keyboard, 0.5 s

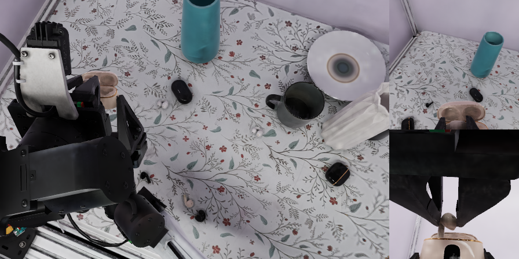R -133 438 161, -5 -67 74, 99 -11 -3, 54. L -141 392 171, 8 52 85, 100 -3 -8, 17. Camera 757, 0 96 27, 100 0 0

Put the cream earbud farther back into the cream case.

R> a1 s1 x4 L> a8 f2 w3 x4
